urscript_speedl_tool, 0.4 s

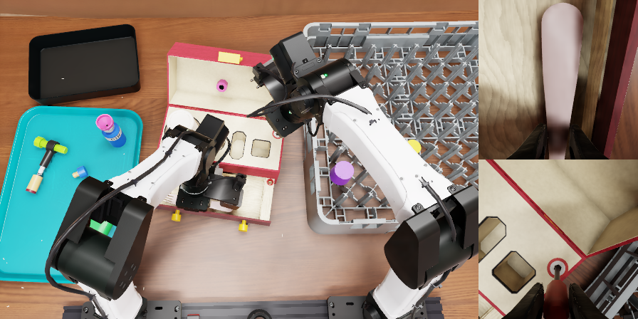R 87 731 349, -19 95 26, 80 0 60, 15. L -85 878 211, -1 99 -15, -13 -15 -98, 14. Camera 907, 1 94 33, 100 -1 0

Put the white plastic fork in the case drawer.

speedl(in_tool([-0.010, 0.000, 0.024, 0.00, 0.00, 0.00]), a=5) # right
rq_move(255) # right
speedl(in_tool([0.000, 0.000, 0.000, 0.00, 0.00, 0.00]), a=5) # left
rq_move(227) # left
